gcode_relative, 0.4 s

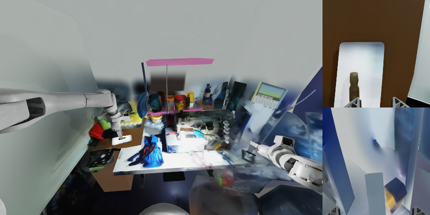R 453 -612 152, 72 -45 -53, -56 -83 -5, 75. L 586 347 102, 14 3 -99, -92 -36 -14, 31. Base. Camera 47 26 659, 87 0 -49, 0 -100 0

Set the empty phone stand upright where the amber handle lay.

M2
